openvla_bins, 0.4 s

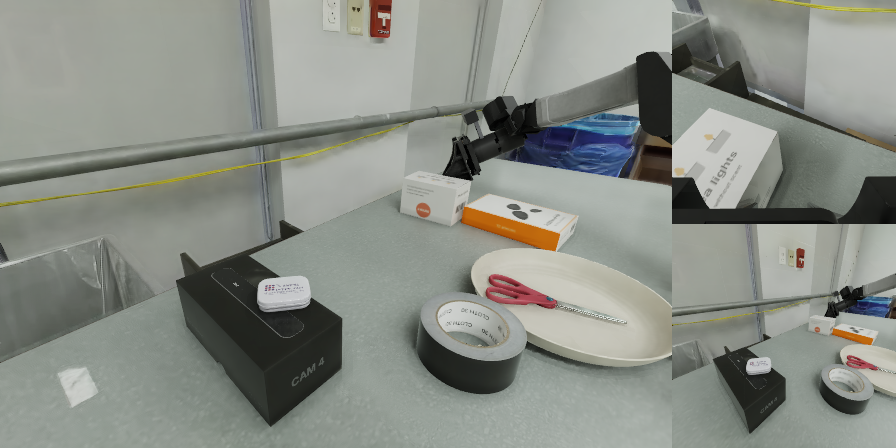R 277 -103 841, -86 34 39, 26 -36 90, 43. Camera 317, 0 -91 -42

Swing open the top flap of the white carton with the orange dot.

126 125 123 128 128 128 153
